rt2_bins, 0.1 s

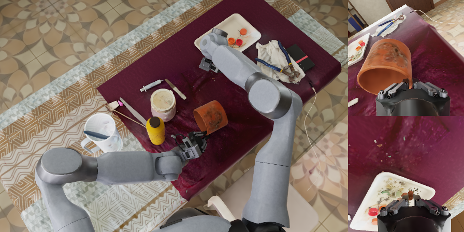R 764 -404 56, 50 -22 -84, 60 79 15, 13. L 402 -262 27, 38 -73 -57, -90 -16 -40, 8. Camera 99 -5 1158, 35 -12 -93, -32 -95 0

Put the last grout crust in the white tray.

0 132 125 123 124 127 131 238 128 128 128 128 128 128 255
